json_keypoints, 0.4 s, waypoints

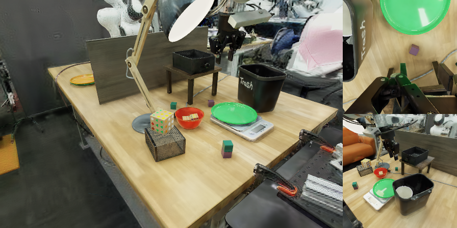R 517 -63 232, 12 -12 -98, 26 96 -9, 49. Camera 29 567 434, 69 -53 -49, -61 -79 -2
{"arm": {"points": [502.2, -47.9, 350.3, 507.6, -96.2, 235.2, 525.8, -29.6, 229.0]}}

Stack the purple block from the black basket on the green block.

{"arm": {"points": [662.3, -81.8, 363.6, 650.2, -130.7, 249.2, 663.1, -62.6, 240.1]}}
